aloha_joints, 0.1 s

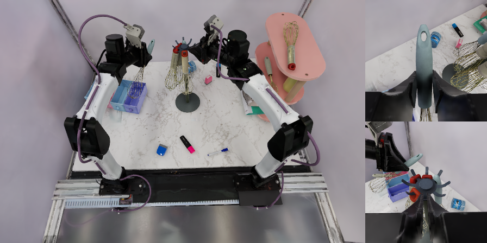R joints 24 94 94 -3 -26 -2, 432 -29 414, 64 77 -2, 77 -64 1, 6. L joints -9 98 96 -17 21 7, 500 165 325, 80 -50 -33, -52 -85 2, 25. Camera -182 3 956, 48 2 -88, -2 -100 -3
[-0.165, 1.716, 1.668, -0.302, 0.370, 0.115, 0.29, 0.416, 1.640, 1.647, -0.051, -0.446, -0.039, 0.07]

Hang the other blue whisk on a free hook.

[-0.181, 1.612, 1.631, -0.338, 0.454, 0.114, 0.00, 0.467, 1.618, 1.624, -0.056, -0.284, -0.010, 0.03]
